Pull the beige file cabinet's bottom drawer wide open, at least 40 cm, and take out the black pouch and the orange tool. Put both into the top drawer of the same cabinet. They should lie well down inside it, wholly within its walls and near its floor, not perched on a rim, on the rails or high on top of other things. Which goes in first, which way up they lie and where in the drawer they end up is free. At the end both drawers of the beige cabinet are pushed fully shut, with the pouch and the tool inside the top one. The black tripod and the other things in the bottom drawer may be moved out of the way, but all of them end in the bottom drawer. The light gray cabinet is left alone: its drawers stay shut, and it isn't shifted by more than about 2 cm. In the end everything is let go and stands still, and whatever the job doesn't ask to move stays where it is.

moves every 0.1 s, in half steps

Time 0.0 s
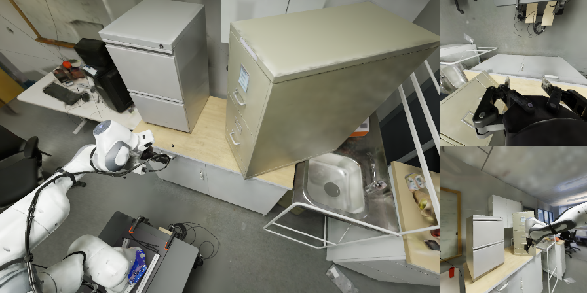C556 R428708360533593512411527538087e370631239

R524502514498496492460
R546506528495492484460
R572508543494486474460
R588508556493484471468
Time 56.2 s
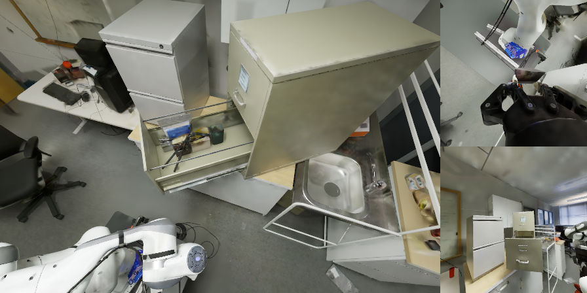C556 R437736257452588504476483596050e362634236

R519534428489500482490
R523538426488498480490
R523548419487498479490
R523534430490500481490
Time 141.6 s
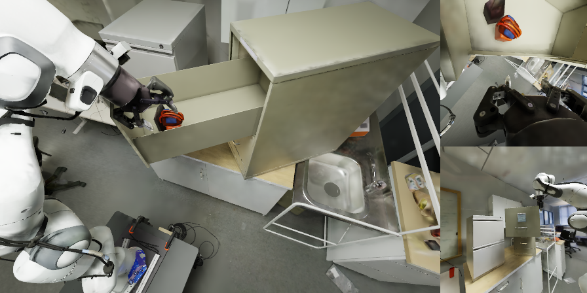C556 R462600337549587509581451534079e389630271

R473480430473508483460
R458482431475514484460
R446486429477520485460
R441490430477524485460
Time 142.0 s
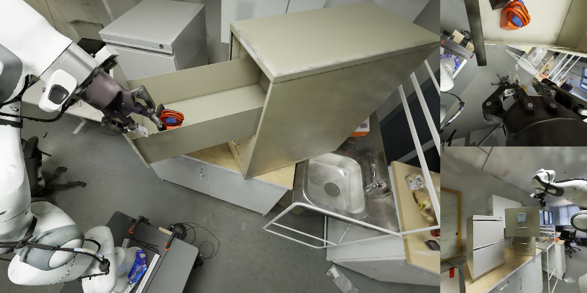C556 R455599327552585497581451533038e384630269

R431496434482530483460
R425500437486534481466
R428504444488536480476
R424510448488536477486
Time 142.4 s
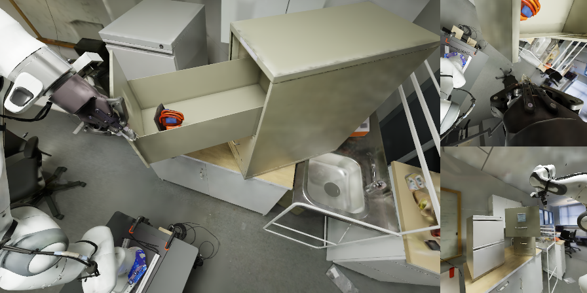C556 R443599321555582486583449524001e375630266

R423516453490534474500
R426520456490534474500
R425528462492526470500
R423534470492518470500
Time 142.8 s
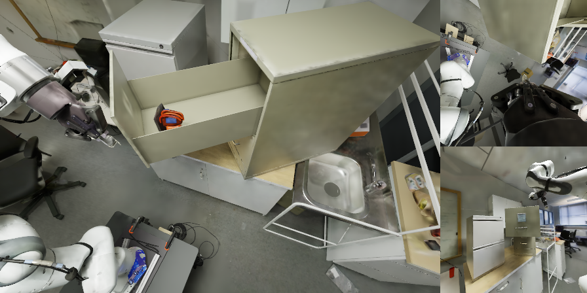C556 R430603318559577476581443515000e363631261

R430536477493510468500e398530420
R437542490492494466500e397538401
R443548500493482464500
R469538494493484471500
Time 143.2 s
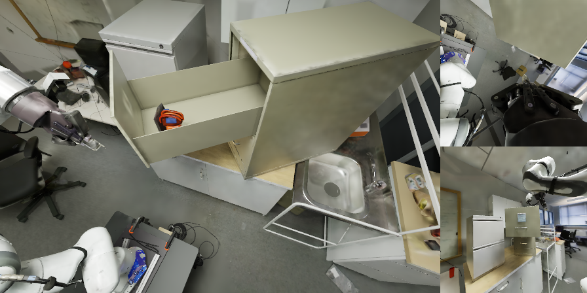C556 R417609319569568476572434520000e351635251

R484536496492476473500
R495536504492468473500
R505536516491460472500
R504536521486454472500
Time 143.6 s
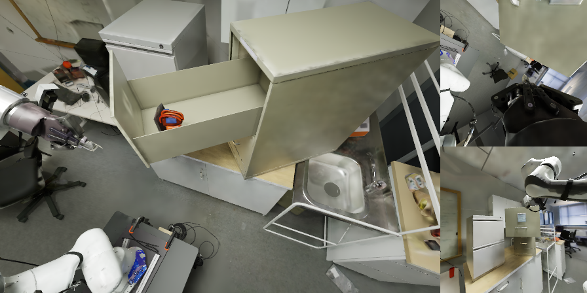C556 R411614324579560485561428532000e345639239

R511530522483452470500
R514526524481452469500
R519522527481452469500
R522520531481450469500
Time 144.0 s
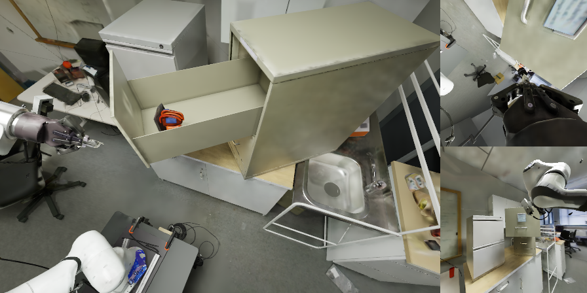C556 R409618330587550500543424549000e344644227

R523518533482450467500
R521516537480450466500
R520516539481450464500
R518516542481450464500
